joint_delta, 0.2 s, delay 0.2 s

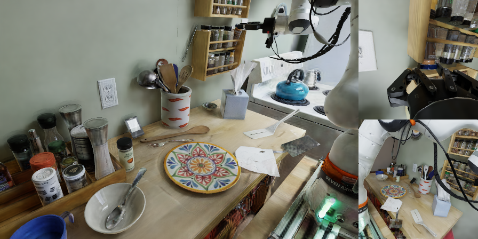R joints -33 23 -22 -91 102 100 -120, 645 -426 444, 93 37 -5, -38 92 -9, 50. Camera 24 616 467, 64 -62 -46, -69 -73 3

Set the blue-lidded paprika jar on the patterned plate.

R471507520461588438400461
